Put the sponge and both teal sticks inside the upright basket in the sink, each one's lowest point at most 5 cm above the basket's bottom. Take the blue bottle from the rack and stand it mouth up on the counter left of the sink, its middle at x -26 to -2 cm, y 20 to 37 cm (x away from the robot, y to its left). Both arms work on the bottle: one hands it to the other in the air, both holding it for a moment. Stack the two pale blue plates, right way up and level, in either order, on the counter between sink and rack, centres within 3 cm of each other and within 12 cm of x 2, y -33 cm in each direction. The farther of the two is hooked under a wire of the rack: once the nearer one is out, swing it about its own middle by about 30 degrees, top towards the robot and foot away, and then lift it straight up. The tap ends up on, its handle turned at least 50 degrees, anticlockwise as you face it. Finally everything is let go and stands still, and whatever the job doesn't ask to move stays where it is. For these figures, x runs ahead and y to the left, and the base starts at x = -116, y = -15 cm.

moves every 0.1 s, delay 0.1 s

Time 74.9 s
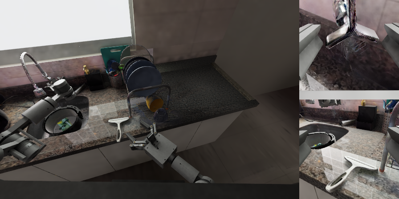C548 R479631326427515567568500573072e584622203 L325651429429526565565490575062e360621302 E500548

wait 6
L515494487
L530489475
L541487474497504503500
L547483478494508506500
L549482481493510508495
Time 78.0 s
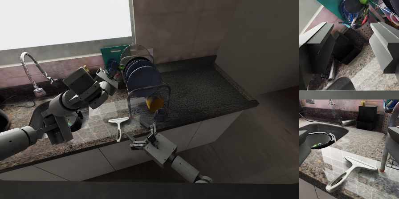C548 R479631326427515567568500573072e584622203 L448604387483545587574565481037e403605324 E500548

L554479487495511507500
L531487493496507504500
R500498500 L530487493498505503500
L522490495499504503500
R500503500 L508494498498503502500
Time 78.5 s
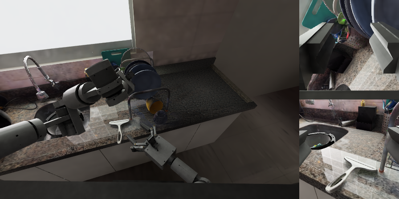C549 R481644322428515568569500572072e587630200 L473609378493550587562570465037e419602323 E500548

R500507500e512478511 L499498500496503502500e490486492
R501505500e514475513 L522490494497504503500e507475489
R501505501e514475514 L522491494497504503500e508474489
R501506501e513476515 L507494499497503502500e494480491
R502508501e514476517 L499497501496503502500e488482491
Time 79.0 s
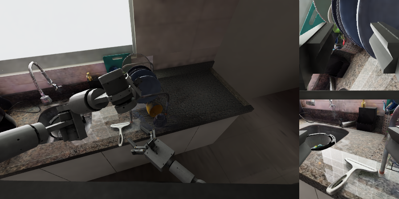C548 R483648324428515567568500573072e593628206 L480612379494552585559571461037e424601322 E500548

R502509500e514476518 L512496500497504502500e497478490
R501509500e513476520 L512496500496504503500e498477490
R501509501e513477521 L516494500497504503500e502475490
R502509501e513477523 L512495500495505503500e499476490
R502510501e513477524 L504504511496503502500e489480491
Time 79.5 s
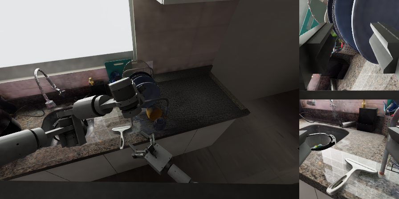C548 R482661329427515567568499574072e598632216 L486624383496555583554571455037e422606323 E500548

R503512501e509484519 L500512522497502502500e487487494
R504510503e505490512 L499507514498502501500e491492497
R503511502 L499500503
R502512501
R502510501
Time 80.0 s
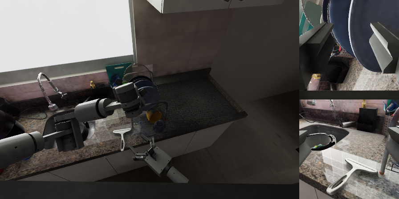C549 R476672326427515567568499574072e593636218 L479637387496557582553571454037e413612319 E500548

R501507501
R500504500
hold
hold
hold
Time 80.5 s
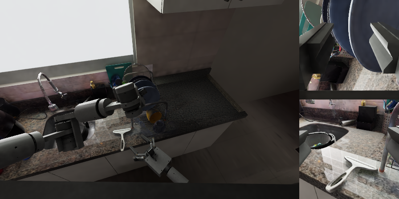C549 R476673326428515567568500573072e594636219 L479637387496557582552571454037e412611319 E500548

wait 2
L500503509499500500487
L499506517498500500487
L499508517498501500491
R500497500 L499507515
L499508513
R500503500 L499508513
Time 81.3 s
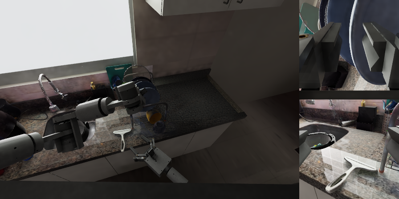C549 R479674324427515567568500574072e598637219 L482643392496557582553570453022e414612316 E500548

R500503500 L499505508
L499500502
L500499500499500501477
L500499500499500501477
L500499500500501500488
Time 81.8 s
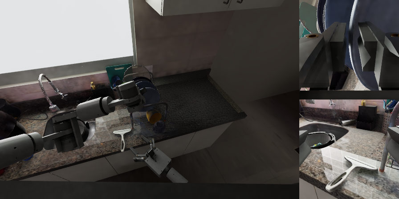C549 R479675324427515567568500574072e598637219 L481645394495558582551571453004e413612316 E500548

L500499500500500499496
L500499500499500500495
L500499500499500500496
hold
hold
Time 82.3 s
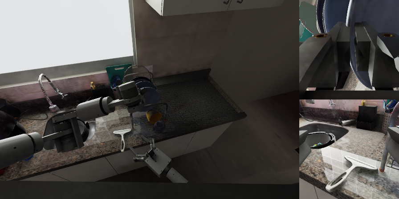C549 R479675324427515567568500574072e598635219 L481645394495558582552571453004e413611316 E500548

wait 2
R500492500e500492500 L500492500500500500496e500492500
R501485500e500485500 L500485500e500485500
R500481500e500482499 L500482500e500482500
R500482500e499483500 L500482500e500483500
R500482500e500483500 L500481500e500483500
R500482500e500483500 L500481500e501482500
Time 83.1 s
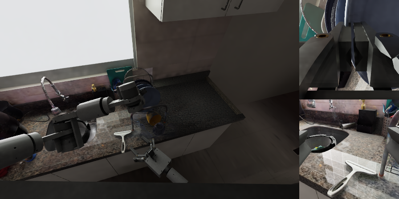C549 R482675324428515567568500573072e600637218 L484646394496558581552571452002e416612316 E500548

R500482500e499483500 L500482500e500483500
R500482500e499483499 L500482500e500483500
R500482500e500483500 L500482501e500482500
R500482500e500482500 L500481500e500482500
R500482500e500482500 L500482500e500482500
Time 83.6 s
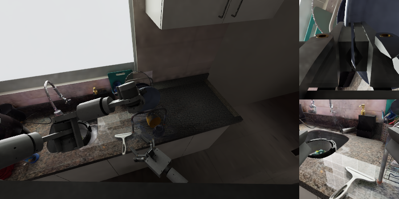C548 R482666326427515567568501574072e600628221 L484637396496558581552571452002e416604318 E500548

R500482500e500483500 L500482500e500483500
R500482500e500483500 L500482500e501483500
R500482500e500483500 L500482500e501482500
R500482500e500483499 L501482500e501483500
R500482500e499483499 L501482500e501483500
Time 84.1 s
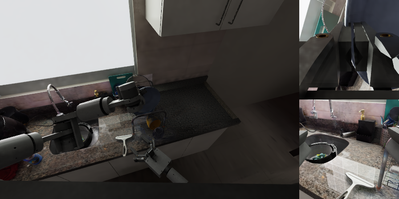C549 R479676322428515568569501573072e597638216 L482647392497558581552571452002e413614315 E500548

R500482500e500482500 L500481500e500482500
R500483500e500483500 L500483500e500483500
R500490500e500491500 L500490500e500491500
R500496500e500497500 L500496500e500497500
Re500500500 Le500500500
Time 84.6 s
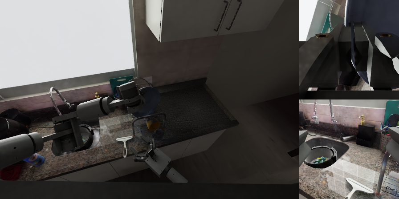C548 R480675323428515567568500573072e598637217 L483646393496558581552571452002e414613315 E500548

Re499500500 Le500500500
Re499500500 Le500500500
hold
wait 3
L486501495500495495497
L473502489499491490497
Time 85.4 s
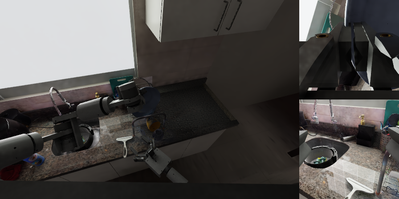C548 R481675323428515568568501573072e598637217 L482646392497558581556569453002e412615314 E500548

L464504486498489488498
L462505484499488487497
L461505483499487487497
L461505483498487487497
L462505484498488486497e480522473
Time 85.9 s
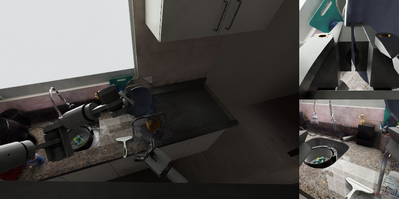C548 R480675323428515567568500573072e598637217 L462648384492562578579551467002e401623307 E500548

L463507485499488486497e481523469
L465511486498487487497
L467512488498487487497
L470514491499487487497
L472515492499487487497e493517465
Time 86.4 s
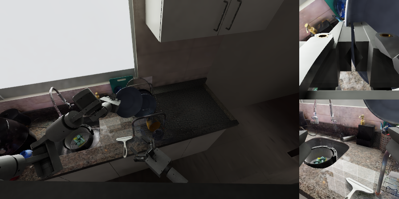C548 R480675323428515567568500573072e598637217 L444653378491566575595528487002e392632294 E500548

L474518494498487487497e497516463
L477520495498487487497
L477520496499487487497
L477521496499487487497
L478521496498487487497
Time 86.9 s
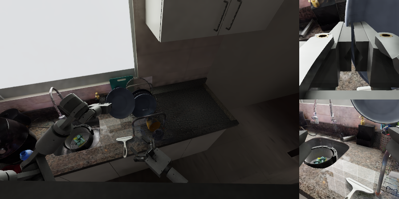C548 R480675323428515567568500573072e598637217 L431663376489570570599504512002e388638279 E500548

L478522496498487487497e499507474
L478521497498487487497e500506474
L478521496498486487497
L479520497499487487497
L478521497499487487497
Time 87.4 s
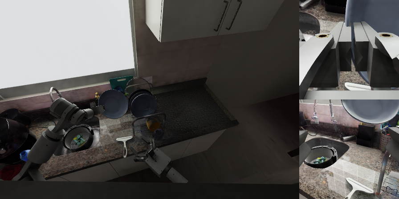C548 R480675323428515567568500573072e598637217 L420673375490575566592483534002e386641268 E500548

L478522496498487487497
L480522496498487487497
L484525497498487487497
L488528498498487487497
L495533498498487487497
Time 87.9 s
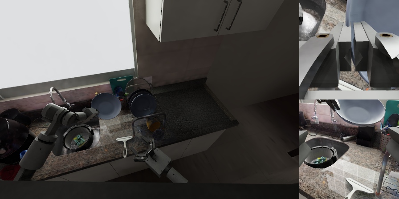C548 R480675323428515567568500573072e598637217 L409687374492579560572462559002e386642259 E500548

L500535499498487487497
L505539499498487488497
L511542499498487488497
L515545500498487487497
L518546501498487487497
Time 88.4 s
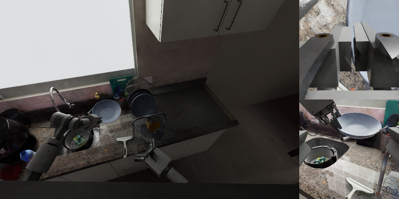C548 R480675323428515567568500573072e598637217 L412709374498583556543451576002e391643255 E500548

L519548500498488487497e507499506
L518547501498488488497e503499510
L517548501497488488497
L516547501498488488497
L510541500499493493497
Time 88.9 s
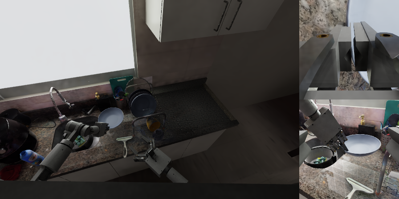C548 R480675323428515567568500573072e598637217 L421736374504585552510448585002e396643258 E500548

L505536501
L502518501
L500503500
Le495499503
hold
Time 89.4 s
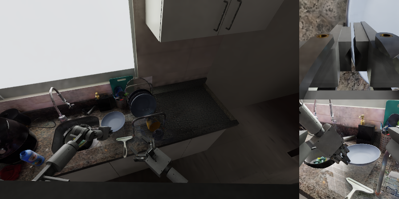C548 R480675323428515567568500573072e598637217 L422745374505585552508448585002e397643262 E500548

hold
hold
hold
hold
hold
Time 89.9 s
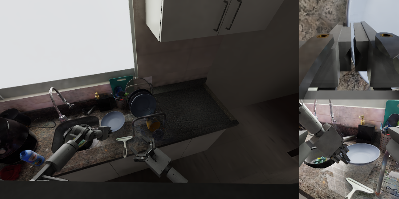C548 R480675323428515567568500573072e598637217 L422745374505585552509448585002e396643262 E500548

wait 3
L499504500500503502497
L498509499500506504497
L498510499500507504497
L498510499500508504497
L498511500500505503497
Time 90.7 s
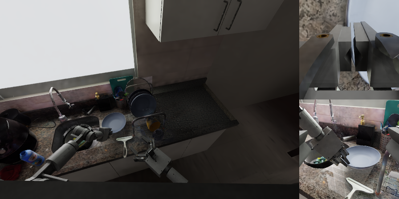C548 R480675323428515567568500573072e598637217 L421749373505586551521449583002e395642264 E500548

L499512500
L500506501
hold
L500499501500500500523
L500499500500500500523
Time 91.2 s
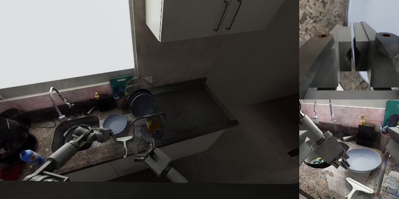C548 R480675323428515567568500573072e598637217 L422752373505586551522449583005e394642266 E500548

L500499500500500500519
hold
hold
hold
L499484491500501501500
L499468482
